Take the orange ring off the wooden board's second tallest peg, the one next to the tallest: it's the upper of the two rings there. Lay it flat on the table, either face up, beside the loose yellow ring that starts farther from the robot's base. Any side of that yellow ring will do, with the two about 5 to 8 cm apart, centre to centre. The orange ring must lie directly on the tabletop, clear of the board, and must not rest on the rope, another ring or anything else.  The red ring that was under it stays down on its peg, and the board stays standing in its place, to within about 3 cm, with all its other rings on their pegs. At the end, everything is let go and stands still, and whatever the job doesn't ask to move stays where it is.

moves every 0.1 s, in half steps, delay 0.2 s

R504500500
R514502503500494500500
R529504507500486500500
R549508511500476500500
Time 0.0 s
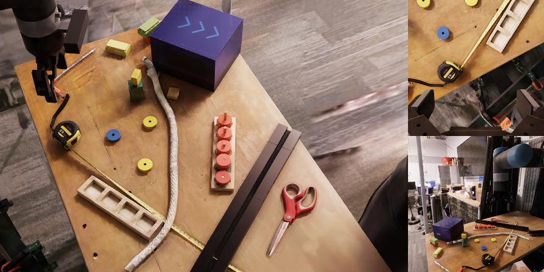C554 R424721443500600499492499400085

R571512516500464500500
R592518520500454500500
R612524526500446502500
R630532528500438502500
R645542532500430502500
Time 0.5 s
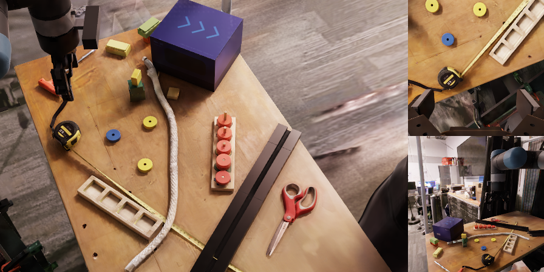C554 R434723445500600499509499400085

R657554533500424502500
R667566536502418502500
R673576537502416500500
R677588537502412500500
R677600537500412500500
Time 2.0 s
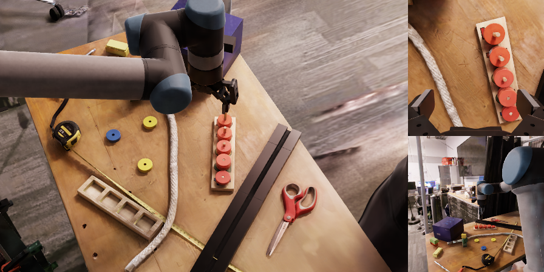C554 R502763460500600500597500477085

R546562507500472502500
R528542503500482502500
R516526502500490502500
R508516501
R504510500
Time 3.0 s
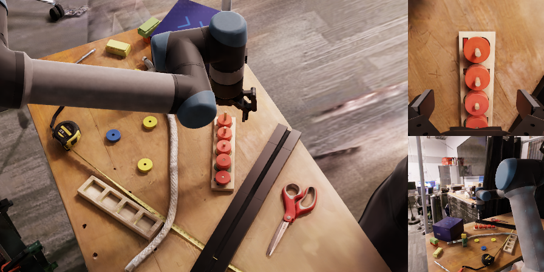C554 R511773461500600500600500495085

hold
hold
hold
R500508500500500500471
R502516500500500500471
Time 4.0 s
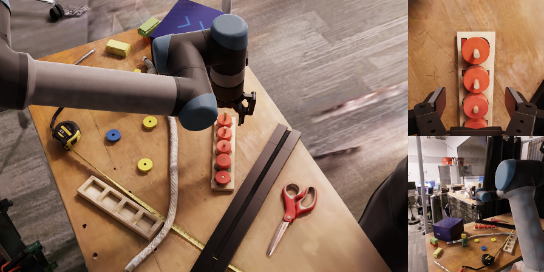C554 R511776462500600500600500495056

R500526502
R500526502
R500524502
R498522502
R498520500
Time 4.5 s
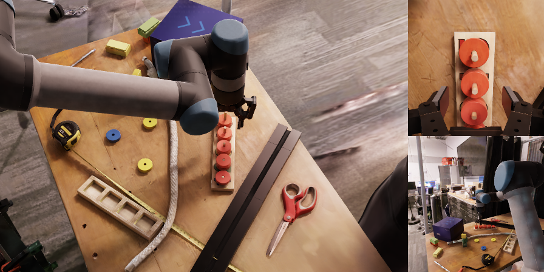C554 R512779462500600500600500495056

R498518500
R498516500
R498516502
R498514502
R498512502
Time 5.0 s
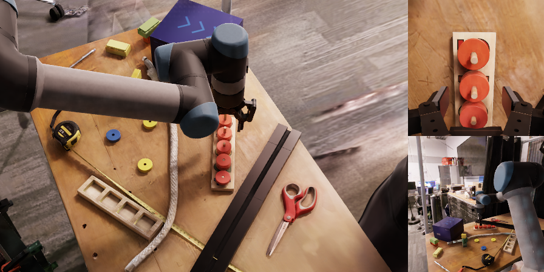C554 R512781462500600500600500495056

R498512500
R498512500
R496512500
R496512502
R498510502
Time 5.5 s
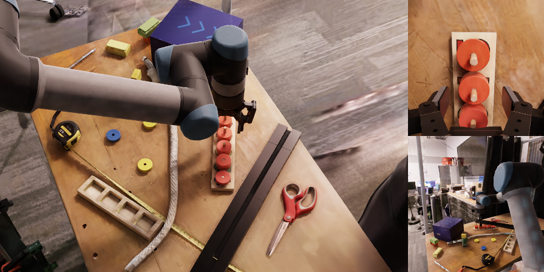C554 R512783462500600500600500495056

R498510502
R498510500
R498510500
R498510500
R498510502
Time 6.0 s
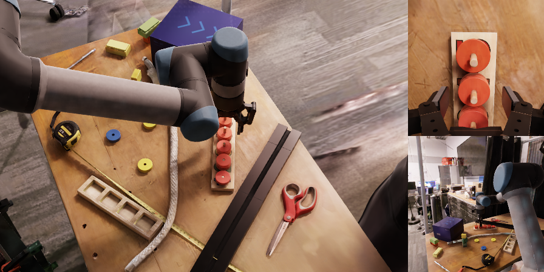C554 R512784462500600500600500495056

R498510502
R496508502
R496506500
R496506500
R498504500
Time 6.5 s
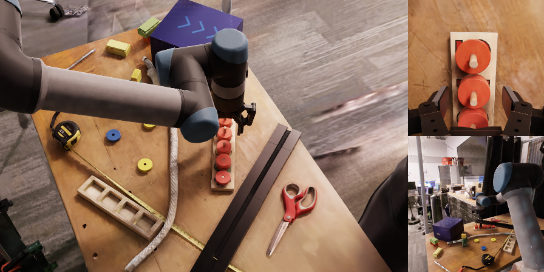C554 R512785462500600500600500495056

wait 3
R498502502500500500460
R498500502500500500460
R500500502500500500460
hold
R500498500500500500460
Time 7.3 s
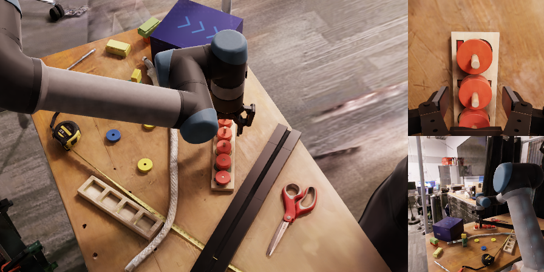C554 R511786462500600500600500496052

R500498500500500500467
R500498500500500500467
R500498500500500500467
hold
hold
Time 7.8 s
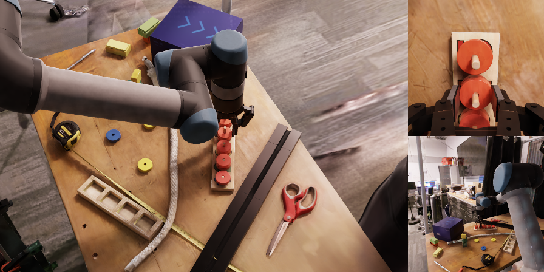C554 R511786462499600499600501496033

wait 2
R500494500
R500488500
R500474500
R502460500
R502440500
R502426500
R502424500
R502426500
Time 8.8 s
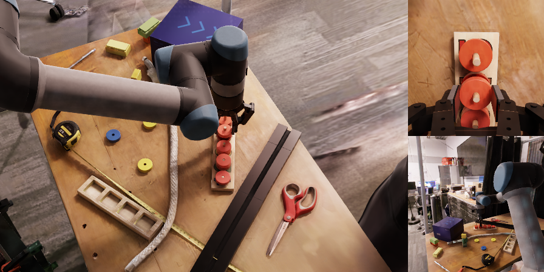C554 R511781462499600499600501496033

R502438500
R502450500
R500464500
R500476500
R500484500
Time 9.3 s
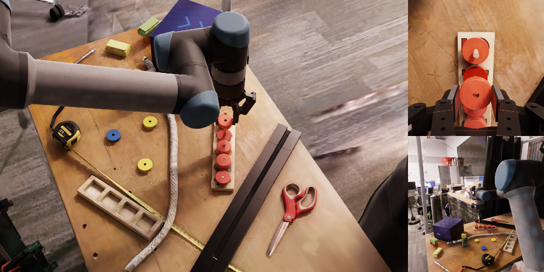C554 R511773462499600499600501496033

R502490500
R502492500
R502492500
R502494500
hold
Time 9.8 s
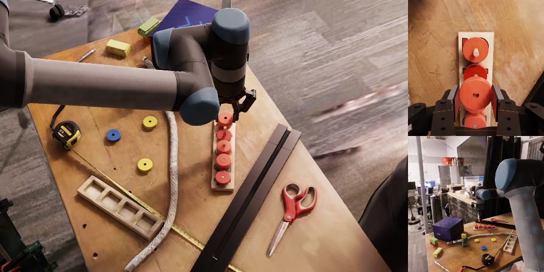C554 R511771462499600499600501496033

hold
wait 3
R494504499500502500490
R480508502500510500490
R459512504500520500490
R433518507500534500490
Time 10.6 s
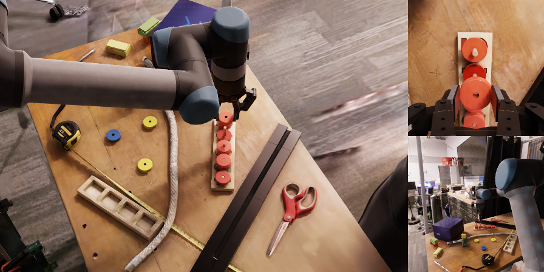C554 R511771462500600500600500495033

R407526508500546500490
R381532507500558500490
R360538507500566500490
R343544503500574500490
R333548500500576500490
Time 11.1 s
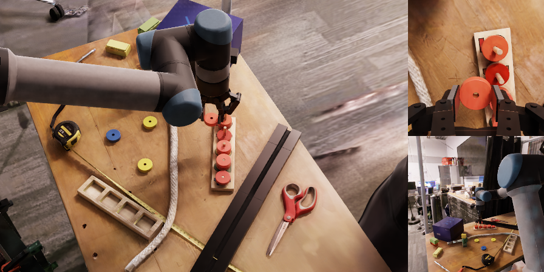C554 R501773463500600500597500477033

R327552497500578500490
R330552494500576500490
R338550491500572500490
R354546490500564500490
R377540489500552500490
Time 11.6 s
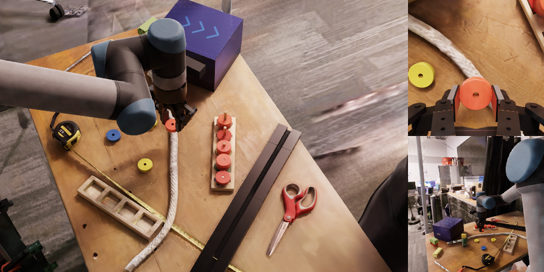C554 R474780463500600500579500438033

R406532492500538500490
R438522493500524500490
R464514496500514500490
R480508498500508500490
R490506499
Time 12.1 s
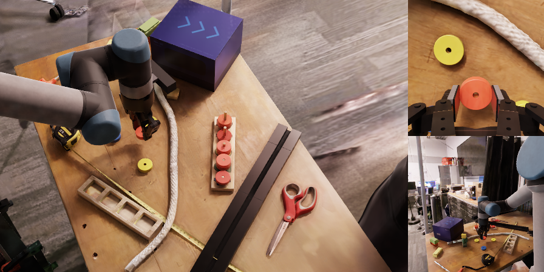C554 R460785461500600500564500423033

R494504499
R496504500
R498504500
hold
hold
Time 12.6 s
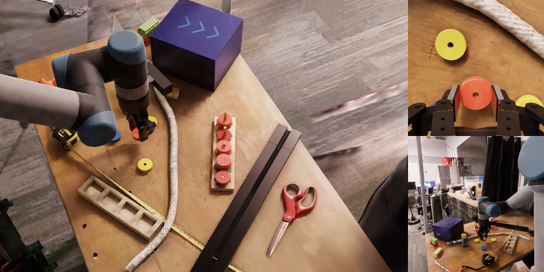C554 R458785461500600500561500421033

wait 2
R500504500
R498508498
R498512498
R498514498
R498512498
R498512498
R498512498
R500512498
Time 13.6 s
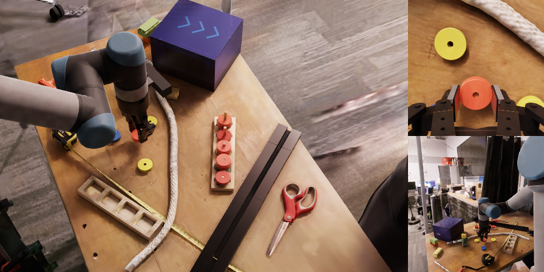C554 R458787461500600500561500421033

R500512498
R500512498
R500510498
R500510498
R500510498
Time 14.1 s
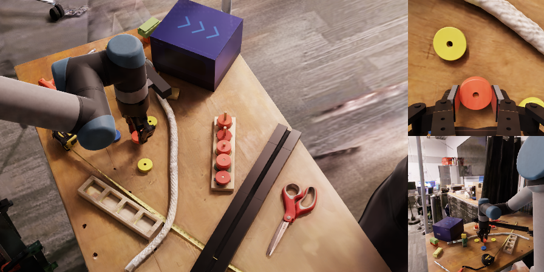C554 R458788461500600500562500421033

R500510498
R500510498
R500510498
R500510498
R500510498
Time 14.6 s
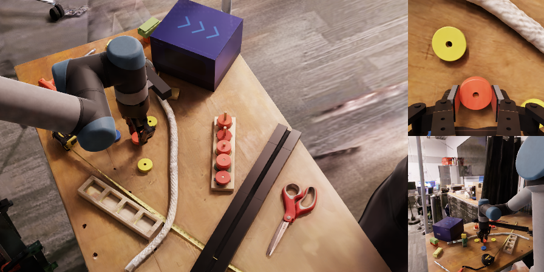C554 R458790461500600500562500421033

R500508498
R500508498
R500508498
R500506498
R500506498
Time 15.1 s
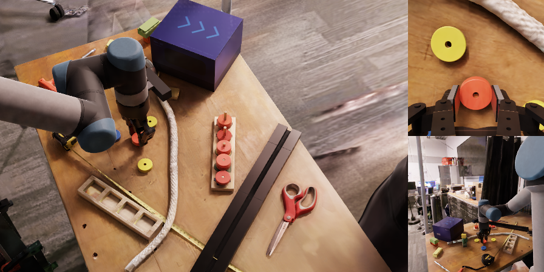C554 R458790461500600500562500421033

R500504498
R500504498
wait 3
R500500498500500500523
R500500500500500500523
R500498500500500500523
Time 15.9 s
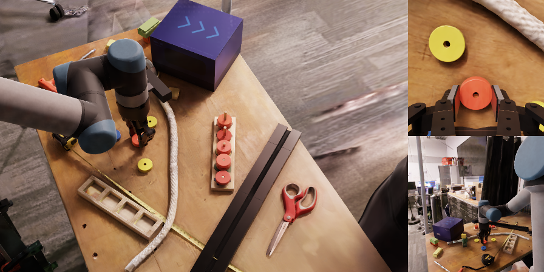C554 R458791461500600500561500421033

R500498500500500500523
R500498500500500500523
R500498500500500500508
hold
hold
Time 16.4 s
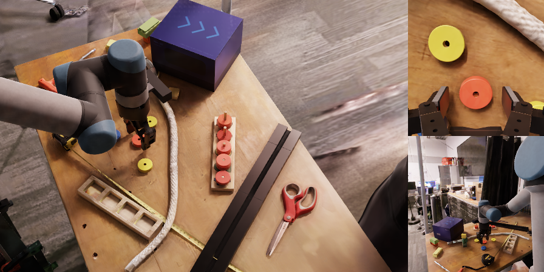C554 R458791461500600500561500421056

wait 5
R502490500
R502482500
R502462500
R500444500
R500424500
R500410500
R500414500
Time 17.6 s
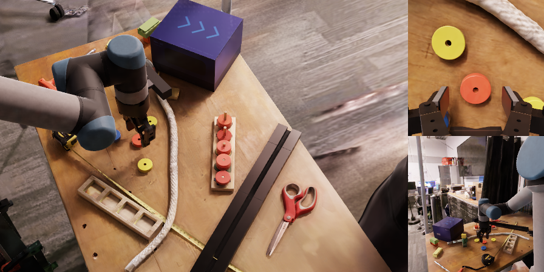C554 R458787461500600500561500421056

R500420500
R500438500
R500454500
R500470500
R500484500
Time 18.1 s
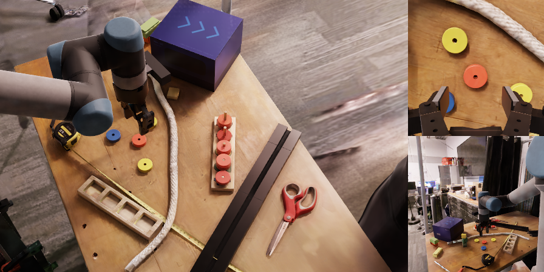C554 R458775461500600500561500421056

R500492500
hold
hold
hold
hold
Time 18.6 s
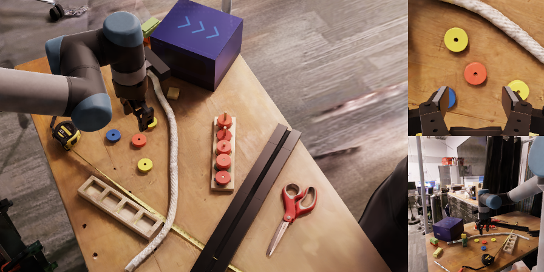C554 R458773461500600500561500421056

hold
hold
hold
hold
hold
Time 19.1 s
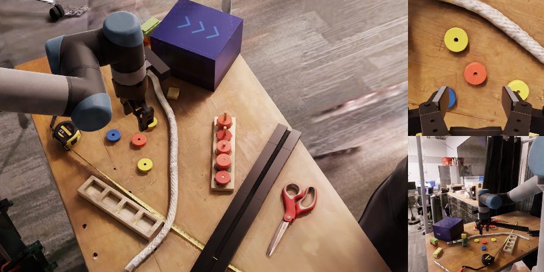C554 R458772461500600500561500421056

hold
hold
hold
hold
hold
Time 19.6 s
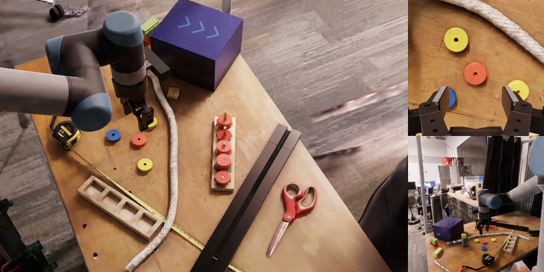C554 R458772461500600500561500421056

done
